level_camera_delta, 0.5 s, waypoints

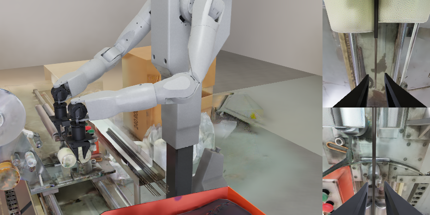R -478 695 1529, -1 100 1, -87 0 -50, 27. L -337 690 1284, 0 100 -1, 87 1 49, 26. Base. Camera 965, 0 34 94, 100 0 0

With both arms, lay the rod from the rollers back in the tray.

R502522497500500498473 L499519501500499500474 B500500500
